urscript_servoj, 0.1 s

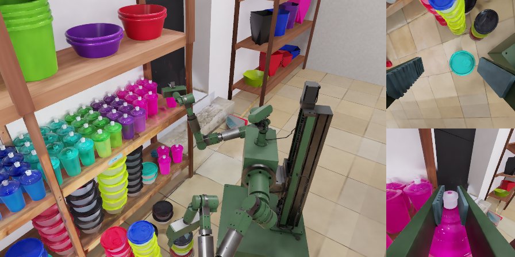R joints 164 -103 -85 -88 -77 82 15, 683 -504 660, 44 -90 -8, -90 -44 0, 19. L joints -134 -32 109 -147 -84 119 -25, 416 469 385, 28 -2 -96, -66 -73 -18, 86. Torso joints 223. Base. Head -33 28. Camera 210 1239 1535, 15 -81 -56, -98 -18 0
servoj([2.8599, -1.7948, -1.4867, -1.5374, -1.3383, 1.4322, 0.2667]) # right
rq_move(198) # right
servoj([-2.3382, -0.5592, 1.9000, -2.5596, -1.4710, 2.0815, -0.4396]) # left
rq_move(0) # left
set_torso([0.223])
set_base([0.000, 0.000, 0.0000])
set_head([-0.5759, 0.4889])

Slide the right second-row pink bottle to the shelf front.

servoj([2.8558, -1.7902, -1.5275, -1.5451, -1.3292, 1.4724, 0.2674]) # right
rq_move(255) # right
set_base([0.000, 0.000, 0.0003])
set_head([-0.5746, 0.4875])
